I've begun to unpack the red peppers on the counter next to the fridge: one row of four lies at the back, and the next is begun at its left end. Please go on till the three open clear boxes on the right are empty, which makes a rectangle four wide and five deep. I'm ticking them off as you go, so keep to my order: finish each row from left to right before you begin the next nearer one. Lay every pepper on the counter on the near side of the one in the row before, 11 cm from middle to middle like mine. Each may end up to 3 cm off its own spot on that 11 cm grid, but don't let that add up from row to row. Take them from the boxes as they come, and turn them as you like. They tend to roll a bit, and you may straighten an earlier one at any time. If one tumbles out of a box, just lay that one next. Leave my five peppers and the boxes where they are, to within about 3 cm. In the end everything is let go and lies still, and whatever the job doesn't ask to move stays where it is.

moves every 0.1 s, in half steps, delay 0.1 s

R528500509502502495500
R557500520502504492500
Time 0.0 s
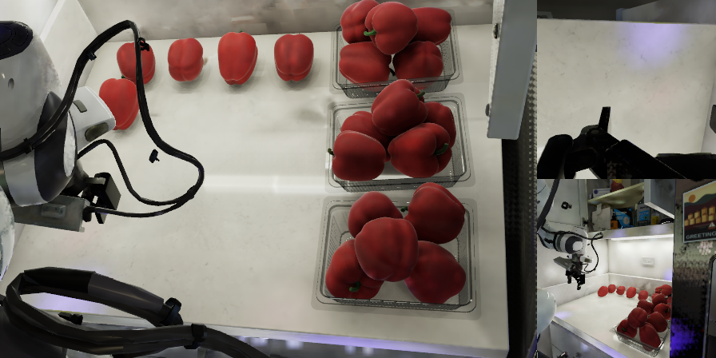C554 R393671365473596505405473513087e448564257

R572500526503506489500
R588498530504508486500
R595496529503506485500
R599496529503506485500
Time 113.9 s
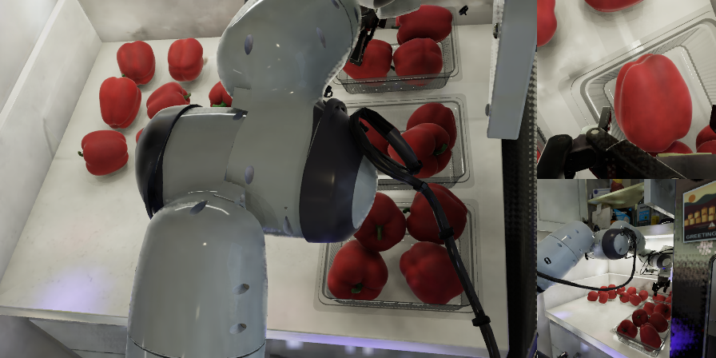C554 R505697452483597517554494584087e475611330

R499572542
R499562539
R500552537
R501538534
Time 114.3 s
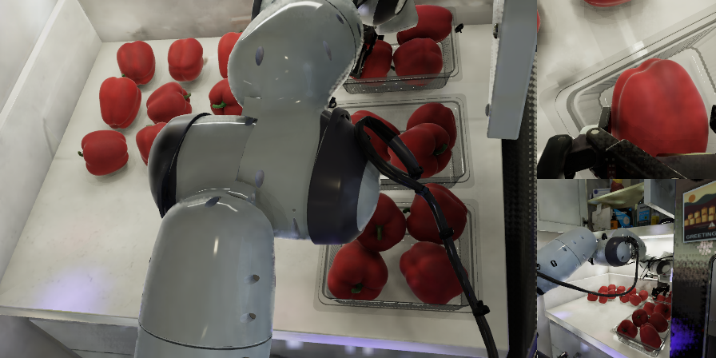C554 R504706454483597517553495584087e475616332

R502528531
R502508515505500497460
R499494498505500497460
R500492496503500498460
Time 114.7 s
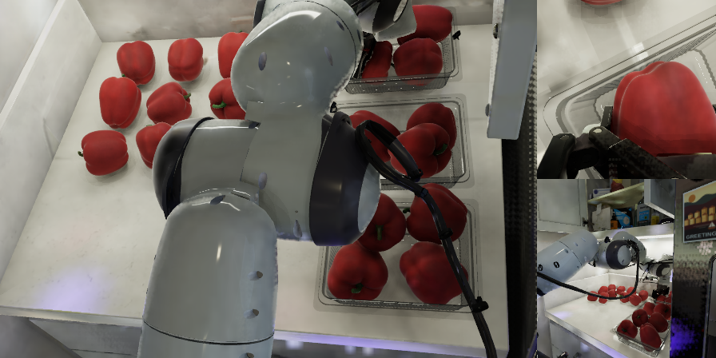C554 R504708455484597518553493584079e475618333

R498494492502500499460
R497494495502500499460
R497496499502500499460
hold
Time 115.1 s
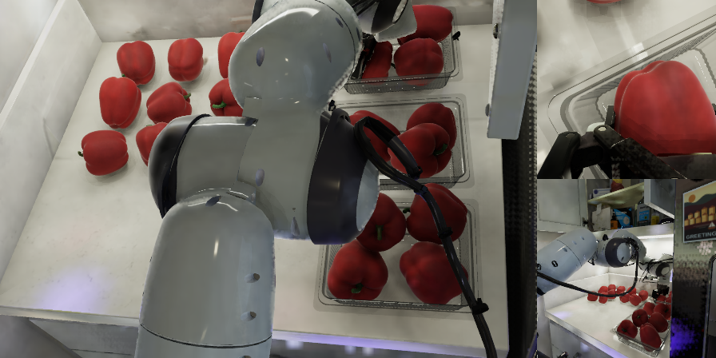C554 R504708454484597518553493585079e475616332

hold
hold
hold
hold
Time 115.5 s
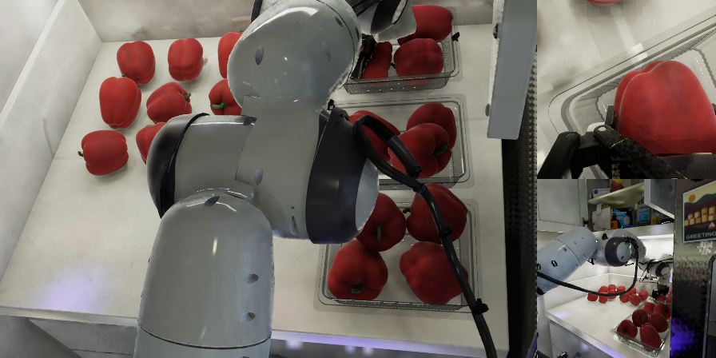C554 R504708454484597518553493584079e475615332

R499480494
R499460487
R500426479
R500400472502500499490
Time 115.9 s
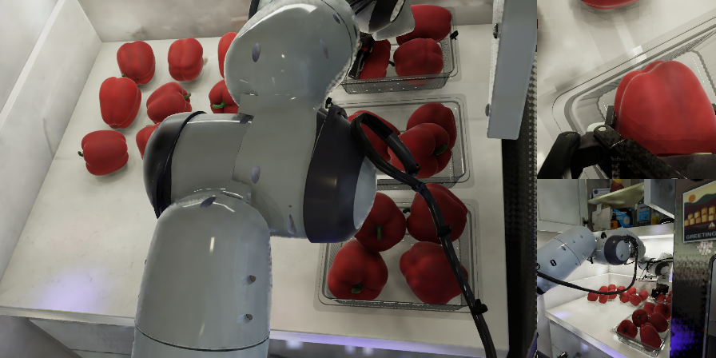C554 R503704454484597519553492584079e474611330

R497406467515494494490
R492424461526488492490
R490460462521490493490
R488488463511494496490
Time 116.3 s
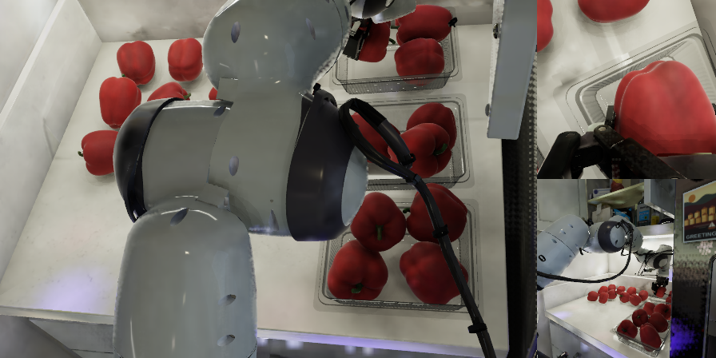C554 R504690453487595530550481585079e472601325

R487500473
R490504487
R494502497
R495500503
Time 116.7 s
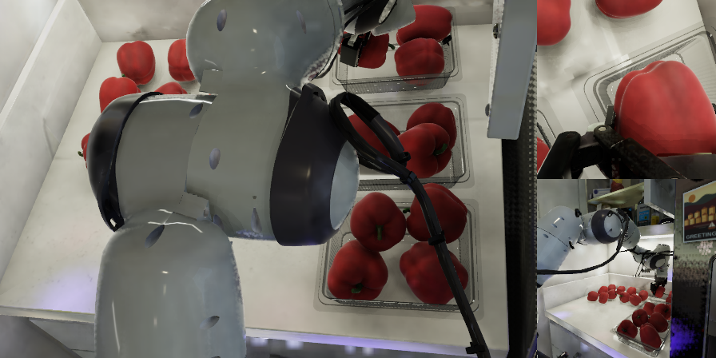C554 R503691449487594530549479585079e471595321

R496498505
R498498505
R502498503
R504498502
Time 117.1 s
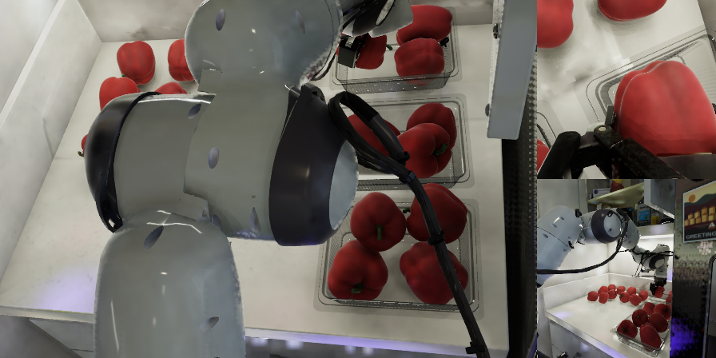C554 R502691449487594531548479585079e471595321

R504498502
R504498502
hold
hold
hold
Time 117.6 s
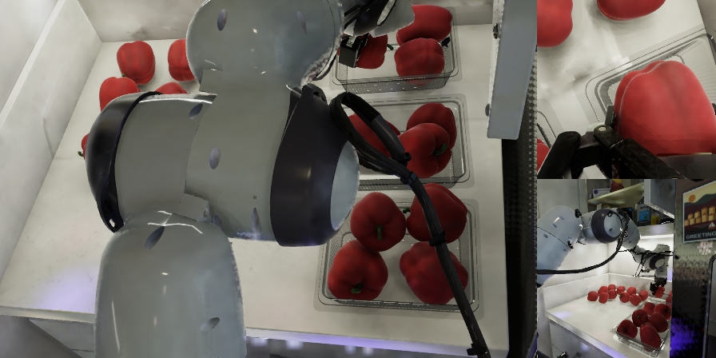C554 R502690449487594531548479585079e471595321

hold
hold
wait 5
R476492486505496493490
R452482472510492485490
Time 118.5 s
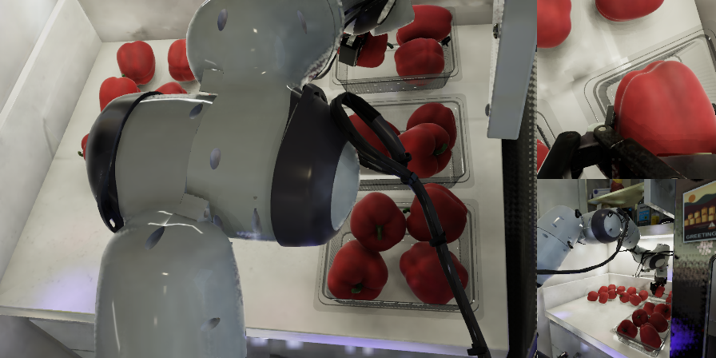C554 R502690449487594532548478585079e470594320

R441476465512492481490
R424472447511490480490
R419470433511488475490
R417472423512488473490
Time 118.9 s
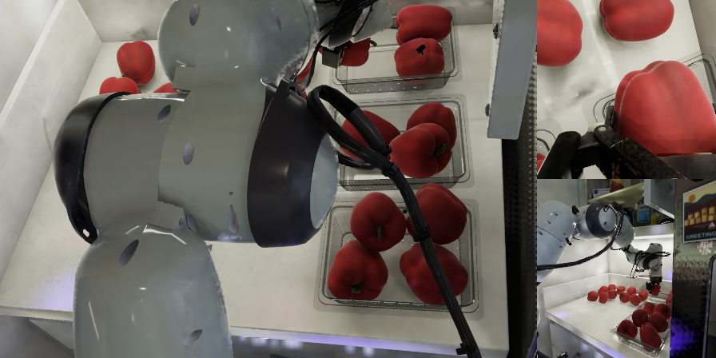C554 R493687449492592538542469585079e466588317

R442480430509492479490
R441482428506494478490
R442482427503496477490
R434482427504496475490
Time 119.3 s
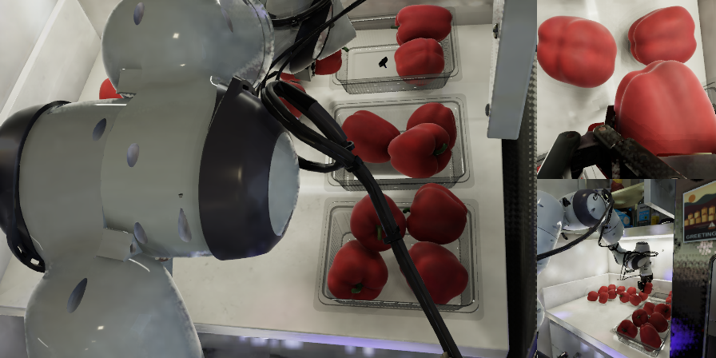C554 R482684442499591541532461586079e460581310

R443484440504498482490
R438486439502496483490
R438488439501496481490
R430490436499494478490
